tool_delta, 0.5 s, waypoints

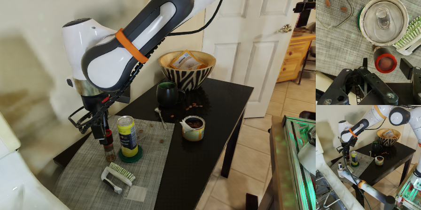R -189 422 484, 0 100 0, 11 0 -99, 64. Camera 537, -2 54 84, 100 4 0

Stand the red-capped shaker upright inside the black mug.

R505502500500500501452
